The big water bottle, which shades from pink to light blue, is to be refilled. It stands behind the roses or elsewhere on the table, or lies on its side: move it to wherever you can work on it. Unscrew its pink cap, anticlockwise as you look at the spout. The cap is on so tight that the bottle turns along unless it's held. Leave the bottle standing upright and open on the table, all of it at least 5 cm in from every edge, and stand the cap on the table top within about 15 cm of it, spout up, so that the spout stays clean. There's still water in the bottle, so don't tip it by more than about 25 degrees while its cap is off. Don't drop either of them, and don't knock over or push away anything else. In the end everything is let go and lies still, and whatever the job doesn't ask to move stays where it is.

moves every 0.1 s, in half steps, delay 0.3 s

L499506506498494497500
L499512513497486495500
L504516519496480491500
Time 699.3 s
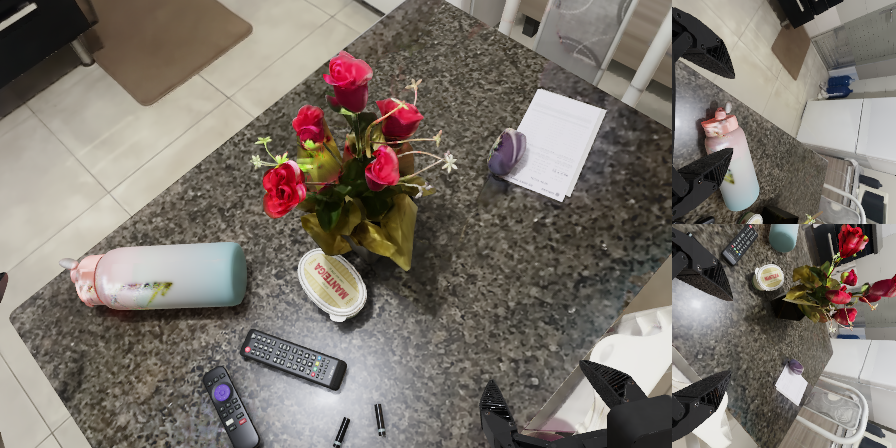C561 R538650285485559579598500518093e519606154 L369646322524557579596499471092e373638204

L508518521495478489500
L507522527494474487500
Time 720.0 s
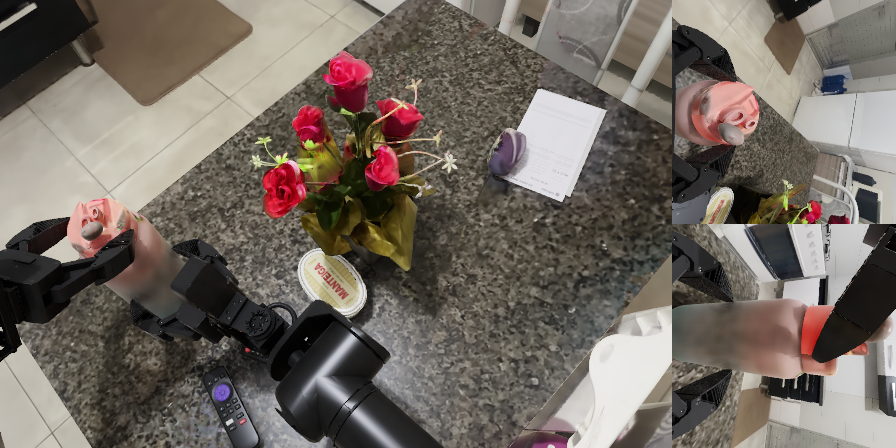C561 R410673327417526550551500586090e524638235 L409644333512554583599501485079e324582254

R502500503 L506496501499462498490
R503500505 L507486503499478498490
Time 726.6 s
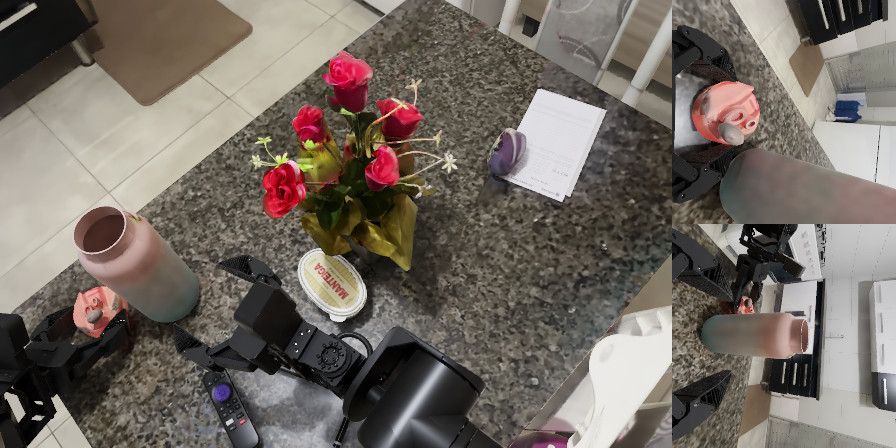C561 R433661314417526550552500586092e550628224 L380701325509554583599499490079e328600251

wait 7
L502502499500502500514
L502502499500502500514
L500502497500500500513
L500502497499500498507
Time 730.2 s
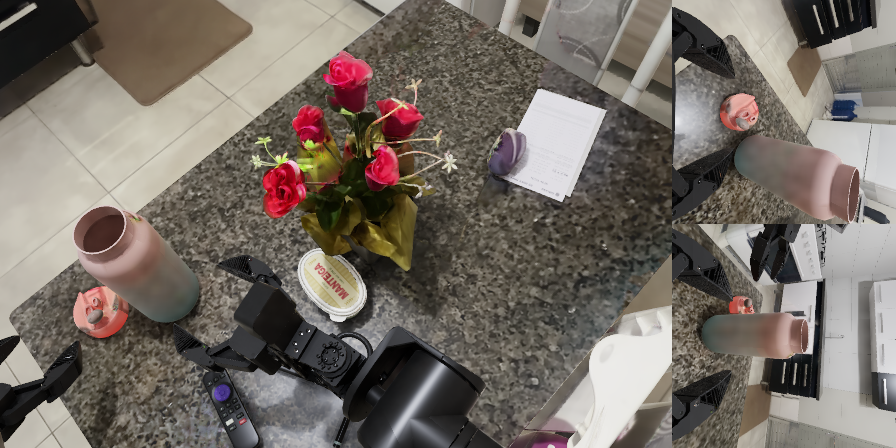C561 R433661314417526550552500586092e550628224 L378677306510555583599499489092e317581233

hold
hold
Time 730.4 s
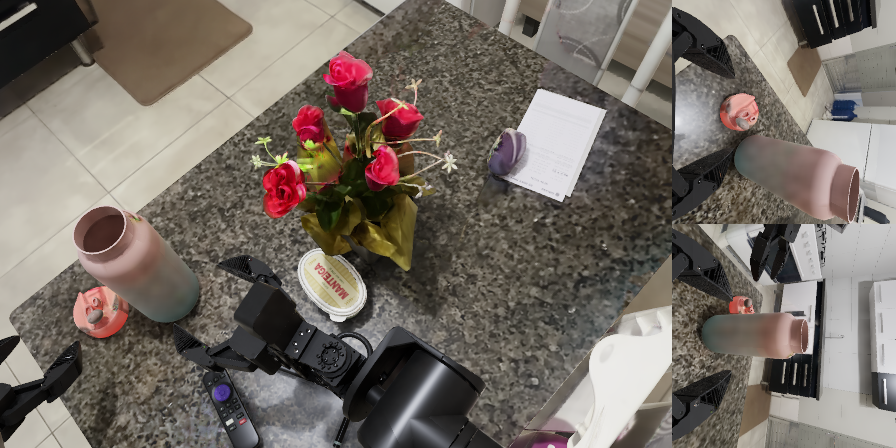C561 R433661314417526550552500586092e550628224 L378677306510555583599499489092e317581233

hold
hold
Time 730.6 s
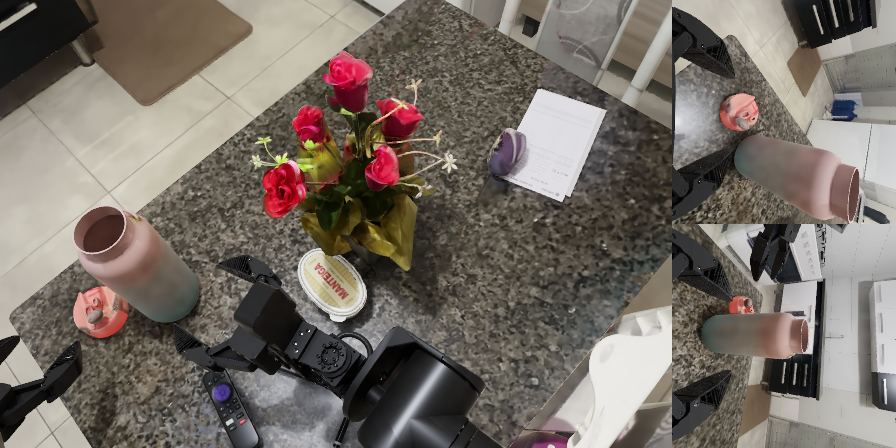C561 R433661314417526550552500586092e550628224 L378677306510555583599499489092e317581233

hold
hold
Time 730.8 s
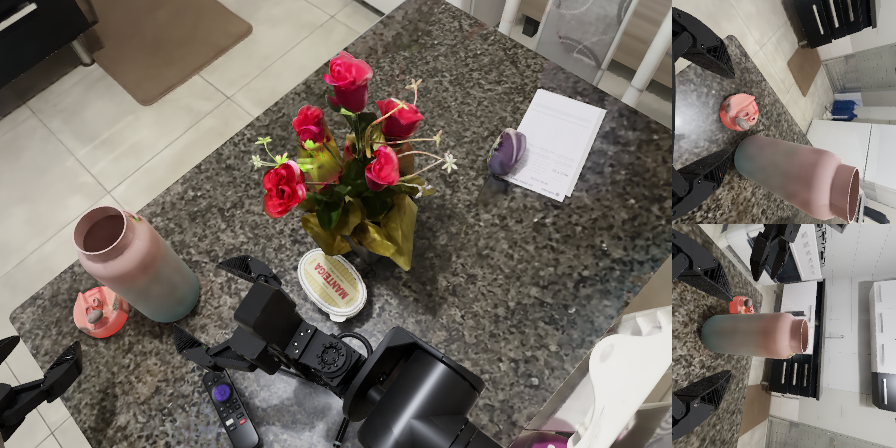C561 R433661314417526550552500586092e550628224 L378677306510555583599499489092e317581233

done
